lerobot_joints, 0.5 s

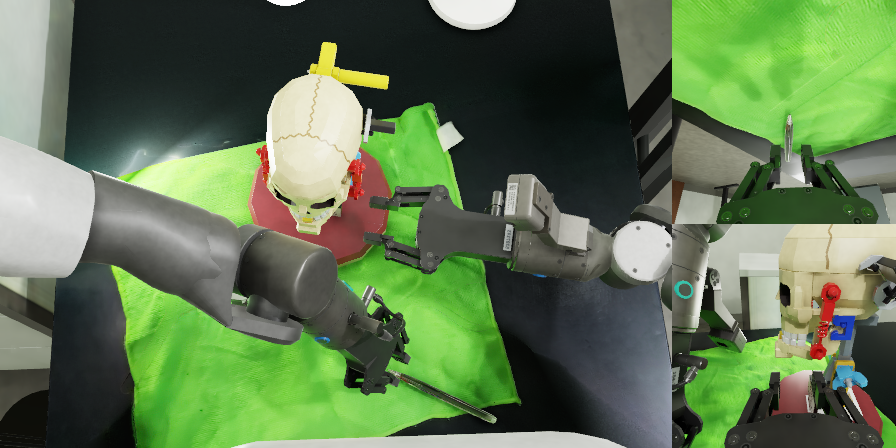R joints 40 50 -88 -82 52 -40 32, 352 -30 127, 20 98 -4, 98 -19 7, 30. L joints -87 19 128 -108 129 -23 18, 211 -47 46, -20 -42 -88, 89 -46 2, 19. Camera 105 19 891, 30 -1 -95, -3 -100 0
{"right_j1.pos": 39.8, "right_j2.pos": 50.3, "right_j3.pos": -88.2, "right_j4.pos": -81.9, "right_j5.pos": 51.5, "right_j6.pos": -39.6, "right_j7.pos": 31.5, "right_grip.pos": 42, "left_j1.pos": -87.2, "left_j2.pos": 18.9, "left_j3.pos": 128.1, "left_j4.pos": -108.1, "left_j5.pos": 129.2, "left_j6.pos": -23.5, "left_j7.pos": 18.1, "left_grip.pos": 27}

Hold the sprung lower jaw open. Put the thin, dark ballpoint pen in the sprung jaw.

{"right_j1.pos": 39.2, "right_j2.pos": 49.0, "right_j3.pos": -88.6, "right_j4.pos": -80.9, "right_j5.pos": 53.3, "right_j6.pos": -39.2, "right_j7.pos": 32.7, "right_grip.pos": 43, "left_j1.pos": -87.3, "left_j2.pos": 18.8, "left_j3.pos": 128.2, "left_j4.pos": -108.1, "left_j5.pos": 129.1, "left_j6.pos": -23.3, "left_j7.pos": 18.0, "left_grip.pos": 28}
